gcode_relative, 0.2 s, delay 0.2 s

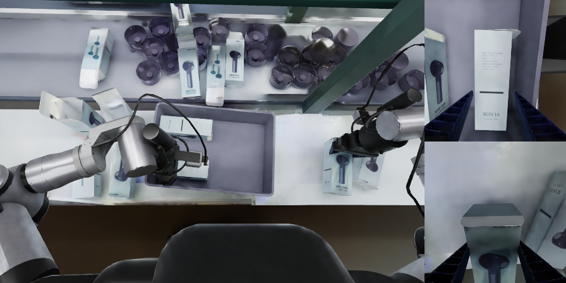R 331 -446 89, 2 4 -100, -16 -99 -4, 68. L 285 98 101, -3 -27 -96, -100 7 1, 67. Camera 167 11 884, 25 -3 -97, 0 -100 3

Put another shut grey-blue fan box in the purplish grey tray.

T1 G91 G1 X8.0 Y29.6 Z22.6 A5.5 B-4.1 C-2.1 S64.2
T2 G91 G1 X9.5 Y-8.8 Z19.6 A-2.4 B1.8 C6.4 S76.0
